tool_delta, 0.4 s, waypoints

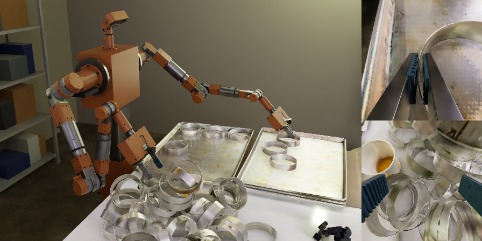R -101 688 1334, 54 82 -19, -35 1 -94, 88. L 604 801 1966, 63 71 -32, -46 1 -89, 5. Camera 853, 0 34 94, 100 0 0

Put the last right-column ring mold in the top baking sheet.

R495454498508501490450 L508501492500500500514
